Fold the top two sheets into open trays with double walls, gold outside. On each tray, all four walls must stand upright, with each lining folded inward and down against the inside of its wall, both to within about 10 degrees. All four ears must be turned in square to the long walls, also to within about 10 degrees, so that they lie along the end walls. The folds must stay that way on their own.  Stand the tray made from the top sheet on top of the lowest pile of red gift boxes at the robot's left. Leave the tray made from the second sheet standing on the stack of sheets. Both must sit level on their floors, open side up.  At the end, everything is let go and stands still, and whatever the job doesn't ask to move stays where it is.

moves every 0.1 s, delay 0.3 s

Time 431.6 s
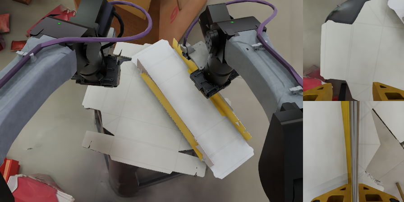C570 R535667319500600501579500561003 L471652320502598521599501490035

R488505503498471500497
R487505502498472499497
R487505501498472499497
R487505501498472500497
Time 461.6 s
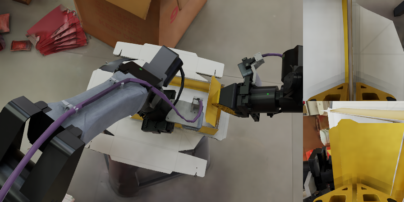C570 R536655306417553518552585488000 L513673296538592491479499402003

R500516501
R500516500
R500516500
R500515500
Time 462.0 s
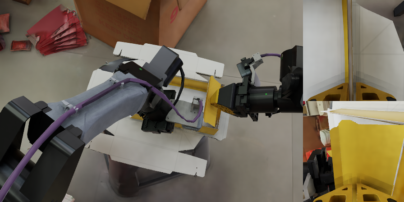C570 R536655306417553518552585488000 L513673296538592491479499402003

R500512500
R500508500
R500504500
hold
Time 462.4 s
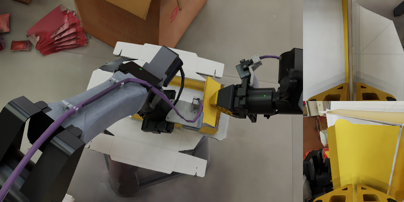C570 R535658306417553518551585487000 L513673296538592491479499402003

hold
hold
R506495498 L500500500500500500535
R512488497 L500500499500500500535
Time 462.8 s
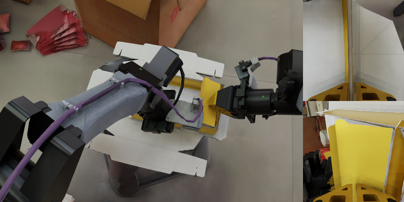C570 R535659307417553518551585487000 L513673296538592491479499402003

R515485498499500496514 L500496499500500500524
R516482498498499494506 L500492499
R517484499497499490505 L500480500
R516486498495498486500 L500468500
R515489496494497484507 L500456500
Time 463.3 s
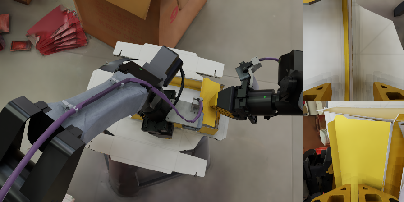C570 R537657306417554517552584486008 L513673296538592491479499402037

R515489495494497483506 L498450498
R515491494494497482508 L496456495
R514492492493497482505 L494464491497500502500
R513491492493497481507 L492477489496500503500
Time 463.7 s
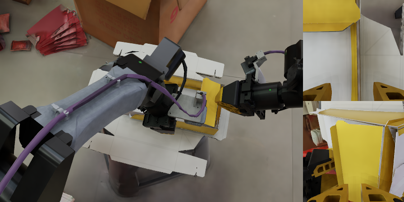C570 R540655307424563513561577482010 L514662299540591494479503402037

R513489493494498481505 L493486490496500503500
R513489493494498481507 L483492494493494503500
R514488493494499481505 L473495499492487503500
R513487494495500481507 L465496503490481503495
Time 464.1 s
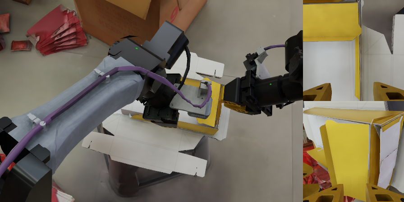C570 R542655306434575507572566480019 L514654298540592493479502402037

R511488494495500480505 L459497505489476502495
R509488494496500480507 L457501501487475503494
R507488496497500480505 L458504497485476503500
R506488497498501480507 L460505497485476502495
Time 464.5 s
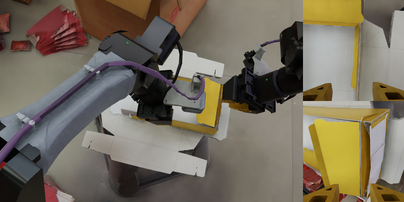C570 R544655306446584502582553479028 L508652301540592495492498400032

R506488498499501479505 L460504497485476502500
R506488499499502479507 L460504496485475501500
R506487500500502479505 L460503496485475501500
R507487501501503479507 L461503495485476501495
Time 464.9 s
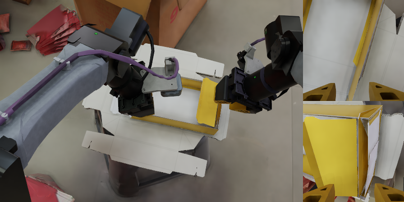C570 R542656305459591497589539479037 L496653304539592495515488402027

R507488500502503479505 L462503495485476501495
R508489500502503479507 L462503495485476500494
R508488502503503479505 L462504494484476500500
R508487503504503479507 L462504494484475499495
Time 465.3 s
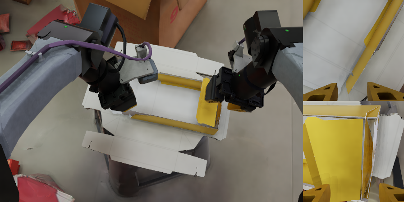C570 R539656305474596496595525479046 L485653308540592496538480410022

R509488504504503479505 L463505493484476499500
R511488503503503483500 L465506494483476499495
R513488502503503487500 L465507494483476498500
R515489502502503491500 L466507495483476498500
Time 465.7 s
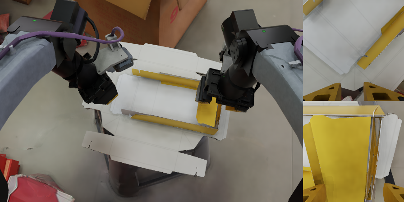C570 R537657305489599497597510480055 L474653311542591498558472423016

R514490501501502492500 L465508497483476498500
R512489500501501493500 L466509499482476497495
R512489500501501494500 L466510500482476497495
R510490500501501495500 L467511500482476496500
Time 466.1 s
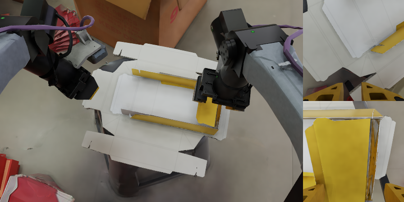C570 R537656306494600499598505479055 L462653312543590500573465442013

R507492500501501497500 L467510499482476496500
R504494500 L479509496485482496500
R502495501 L481509495485483496500
R500495501 L483508494486485495500
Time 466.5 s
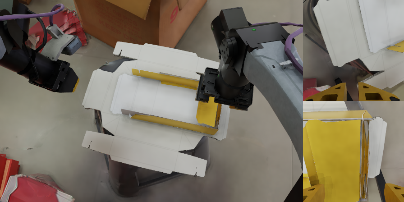C570 R539655306499600498598500478055 L452654316544590502584459464007

R499496501 L481509496486485495500
R499497501 L484509495487488496500
R499497501 L487509494488489496492
R499497501 L491509493488491496492
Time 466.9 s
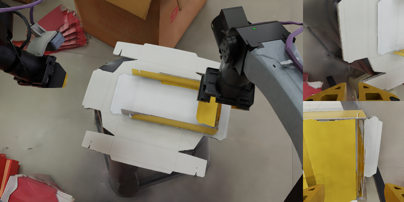C570 R540655305500600498598499478055 L446654317546589503587456479007

R499498501 L491509493489491496500
L489509493489491496500
L489509493489491496500
L490509494489491496500
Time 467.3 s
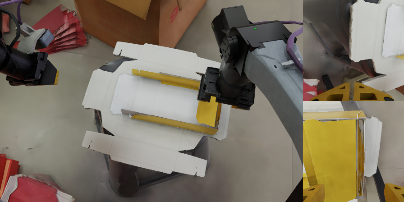C570 R540654306500600499598500478055 L442654318547588503588454487000

L491509494489492496500
L494509492490494496500
L497509491491495496500
L498509491491496497500
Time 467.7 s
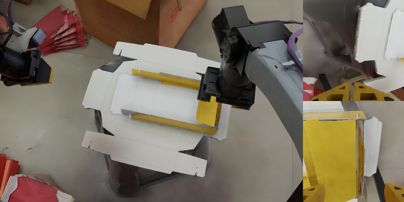C570 R540654306500600499598500478055 L439654319547588504588453494000

L499509491491497497500
L499509491491497497500
L499509491492497497500
L499508492493498497500
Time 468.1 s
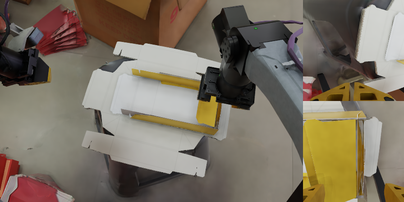C570 R540654306500600499598500478055 L438654319547588504588453497000

L499505494495499498500
L500502496
hold
hold
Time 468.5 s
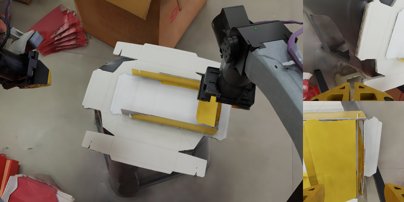C570 R540654306500600499598500478055 L438656318549587500587451502000

hold
hold
hold
R500509500500500500505
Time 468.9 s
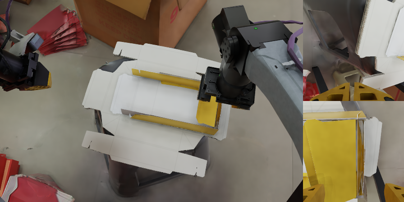C570 R540654306500600499598500478055 L438656317550587498587450502000

R500518500500500500505
R500527500
R500533498
R500534499
R500534499
R500533499
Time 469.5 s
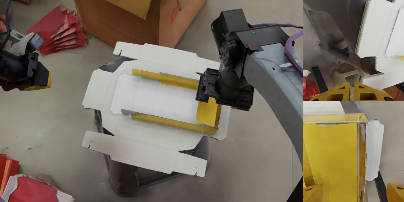C570 R540657306500600501598500478059 L438656317550587498587450502000

R500532498497500499500
R500531497496500499500
R500531496495500499500
R500529495495500499500
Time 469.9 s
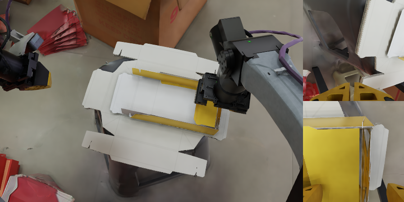C570 R540662306500600503598501478059 L438656317550587498587450502000

R500529494495500499500
R500529493495500499500
R500528493495500499500
R501526492494501499500
